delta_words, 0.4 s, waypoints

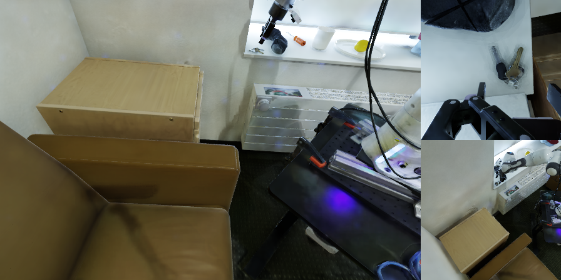R 280 386 1056, -30 95 8, -24 0 -97, 74. Camera 449, 5 73 68, 100 -7 0

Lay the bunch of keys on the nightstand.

R left 7 down 29 away 3 tipaway 0 open 1
